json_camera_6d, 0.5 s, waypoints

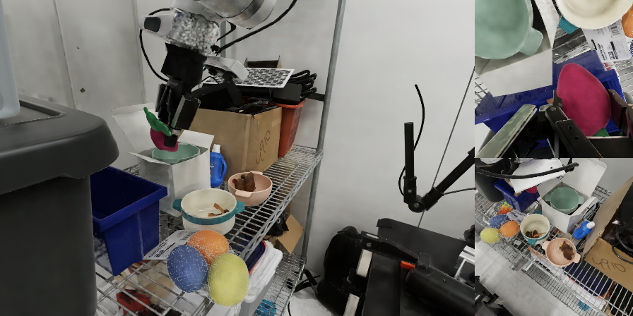R -139 -41 498, -31 92 25, 53 38 -76, 50. Camera 365, 3 -93 -37
{"arm": {"position": [-0.139, -0.041, 0.498], "rotation": [0.791, 0.102, 0.603, 0.529, 0.381, -0.758], "gripper": 0.050}}

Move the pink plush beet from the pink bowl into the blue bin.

{"arm": {"position": [-0.186, -0.031, 0.473], "rotation": [0.631, 0.072, 0.773, 0.710, 0.347, -0.613], "gripper": 0.010}}
